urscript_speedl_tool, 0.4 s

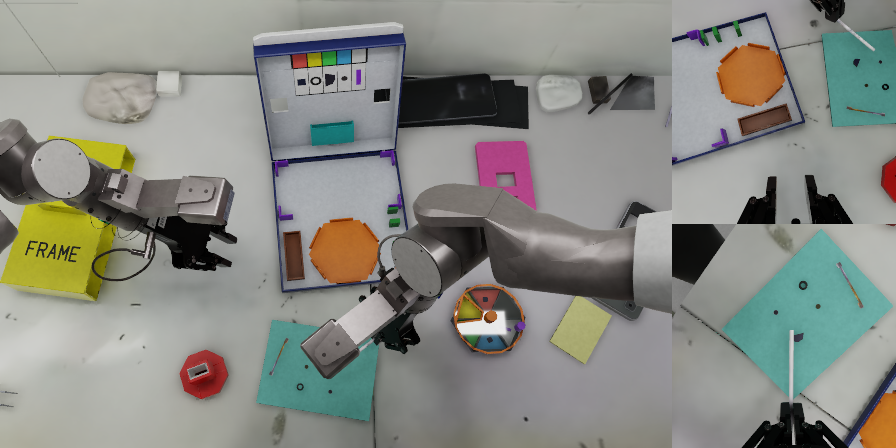R 61 809 135, -17 97 -18, -59 5 80, 2. L -145 772 243, 58 81 -10, -17 0 -99, 26. Camera 863, 1 94 34, 100 -1 0

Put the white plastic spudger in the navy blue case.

speedl(in_tool([-0.019, 0.006, -0.008, -0.18, -0.06, 0.71]), a=5) # right
rq_move(255) # right
speedl(in_tool([0.000, 0.000, 0.000, 0.00, 0.00, 0.00]), a=5) # left
rq_move(162) # left
